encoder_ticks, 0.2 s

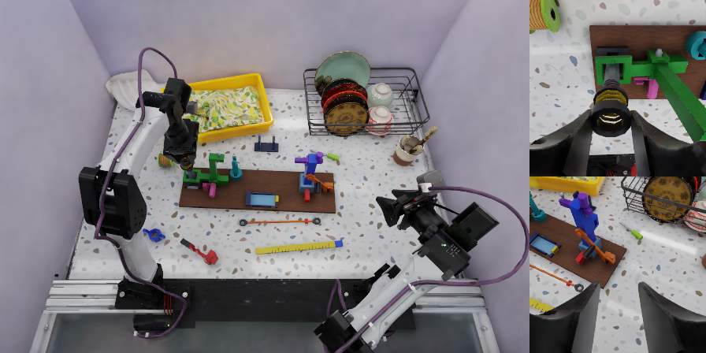R joints -52 32 44 -58 -73 -44, 190 -294 247, 88 42 -21, 43 -90 -1, 39. L joints -12 106 97 -69 -3 -9, 355 233 150, 22 0 -98, -4 -100 0, 38. Camera -159 8 966, 49 -1 -87, 0 -100 1
1452,2409,2548,1390,1220,1548,39,1915,3251,3150,1266,2019,1943,38

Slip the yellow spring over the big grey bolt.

1452,2409,2548,1390,1220,1548,40,1916,3252,3147,1274,2022,1943,23
